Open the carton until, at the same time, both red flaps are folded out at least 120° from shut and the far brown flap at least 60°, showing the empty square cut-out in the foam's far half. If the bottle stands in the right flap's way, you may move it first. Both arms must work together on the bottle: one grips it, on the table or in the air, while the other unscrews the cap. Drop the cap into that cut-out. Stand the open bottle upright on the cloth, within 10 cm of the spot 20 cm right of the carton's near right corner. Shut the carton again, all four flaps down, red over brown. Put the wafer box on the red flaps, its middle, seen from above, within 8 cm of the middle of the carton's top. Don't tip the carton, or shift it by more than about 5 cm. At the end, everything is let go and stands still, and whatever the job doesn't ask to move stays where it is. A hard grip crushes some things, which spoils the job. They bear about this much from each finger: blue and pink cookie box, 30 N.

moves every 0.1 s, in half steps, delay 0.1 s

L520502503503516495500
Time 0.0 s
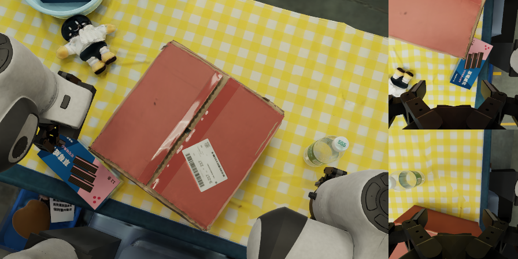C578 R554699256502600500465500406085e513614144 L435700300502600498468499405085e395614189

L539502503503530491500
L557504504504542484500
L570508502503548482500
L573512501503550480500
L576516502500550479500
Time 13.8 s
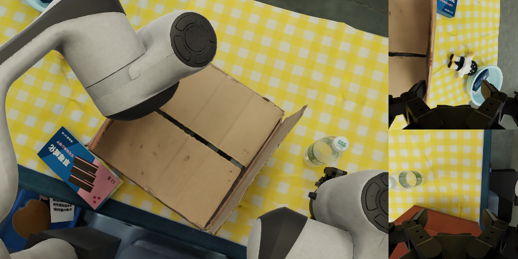C578 R554699256502600500465500406085e513614144 L464692329460588525422453541085e408607228

L473484527507506504500
L476486526507504504500
L476486526509504503500
L476486526509504503500
L476488526509506502500
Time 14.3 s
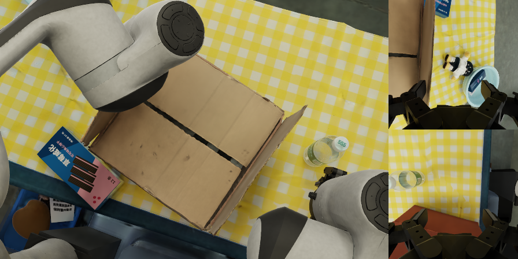C578 R554699256502600500465500406085e513614144 L459691331459588524422452541085e407607228

L478488525509506502500
L479490527509506502500
L482490524509506502500
L487492520509506502500
L493492517509506502500
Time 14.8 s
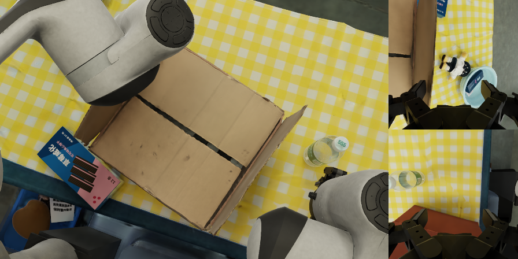C578 R554699256502600500465500406085e513614144 L456690334459588524422452541085e406607228

L496490516509506502500
L496490516509508502500
L497494509507506502500
L497496503504504501500
hold
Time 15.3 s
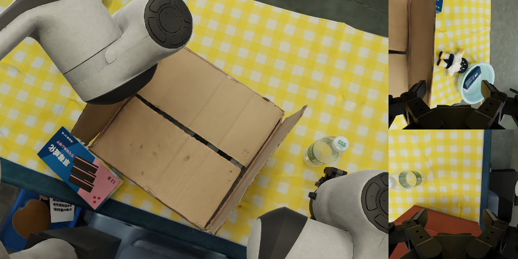C578 R554699256502600500465500406085e513614144 L456689336459587528424450541085e406607228

L499504496
L498504494
L499504496
hold
hold
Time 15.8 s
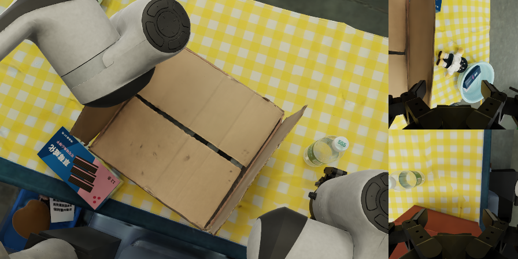C578 R554699256502600500465500406085e513614144 L455689336459587529424450542085e405607227

hold
L521496487503488489500
L541494471504476480500
L560492457503464470500
L573494445501458462500
L577494444501456460500
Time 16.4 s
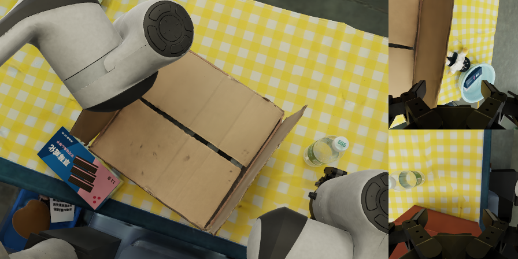C578 R554699256502600500465500406085e513614144 L460688333463589528417455532085e404606226

L577492444501456460500
L576494446500456458500
L575498444498456459500
L572508447498456459500
L568516448498456459500
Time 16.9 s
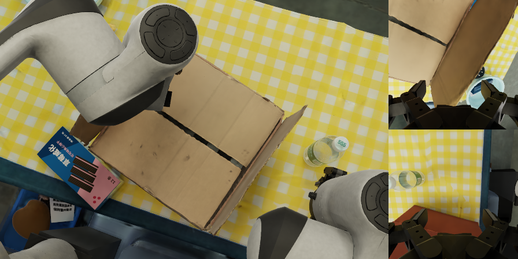C578 R554699256502600500465500406085e513614144 L472686325478594525403475508085e403606224

L563530452495454464500
L557540454493450469500
L553552459490448474500
L552560466488448474500
L550568472489446476500
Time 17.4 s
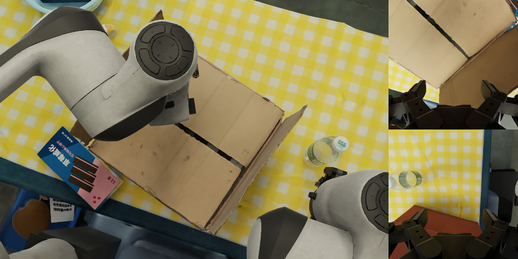C578 R554699256502600500465500406085e513614144 L481691319489597522402494480085e402606223

L551574481487446477500
L550578485487446477500
L550580487487446477500
L549578490487444479500
L549578490487444479500
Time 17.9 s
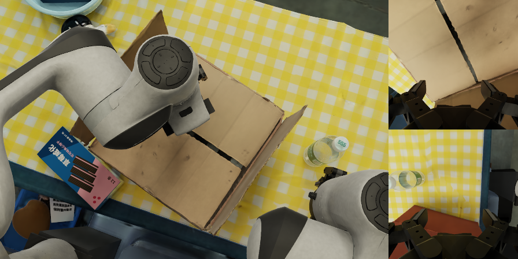C578 R554699256502600500465500406085e513614144 L487703315498599517413506451085e405606224

L549576490487444479500
L547574490487446479500
L538558493489458484500
L532552495490466486500
L529544498492472488500
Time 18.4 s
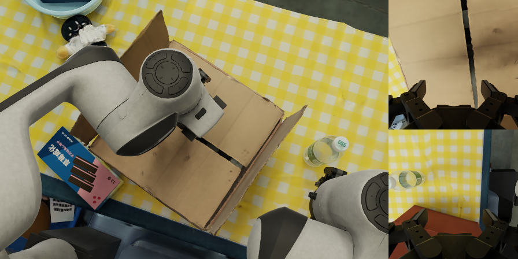C578 R554699256502600500465500406085e513614144 L492714313504599514431513429085e410607227

L527542498493474490500
L525536499493478492500
L521534500492484494500
L520532503493488496500
L518532505493490496500
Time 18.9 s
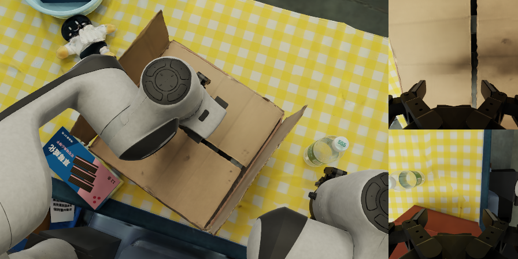C578 R554699256502600500465500406085e513614144 L493719312507599514438515423085e412607229

L518534505493490496500
L518536505493492496500
L518532503493492498500
L518524503493492498500
L518518503493492498500
